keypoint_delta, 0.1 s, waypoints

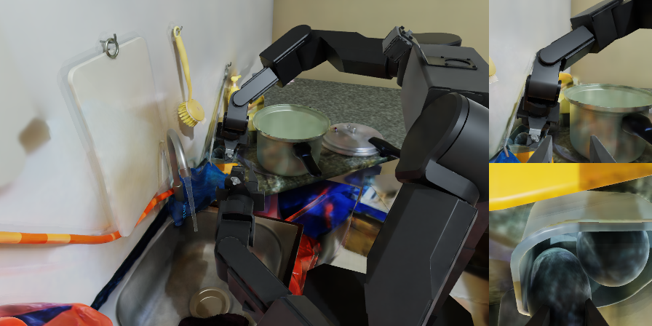R -55 597 974, -16 84 51, -98 -20 1, 20. L 0 437 611, 11 -25 96, 99 -1 -12, 24. Camera 656, 0 57 82, 100 0 0

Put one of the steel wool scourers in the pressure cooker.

R501475496487499497512504497 L499500500505500500496500501
